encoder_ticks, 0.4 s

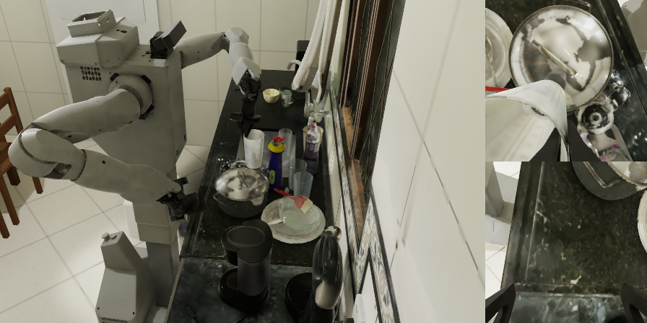R joints -34 -110 75 138 -12 4 26, 266 -304 197, 20 54 -82, 92 17 34, 89. L joints 89 56 -94 -128 25 45 63, 392 70 309, -6 -30 -95, -93 37 -5, 6. Camera 646 -1518 1281, -14 81 -56, 99 16 0
1661,802,2904,3623,1917,2094,2346,89,3062,2682,978,590,2331,2561,2767,6

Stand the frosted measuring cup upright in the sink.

1661,802,2904,3623,1917,2094,2346,90,3045,2787,992,545,2297,2507,2805,0
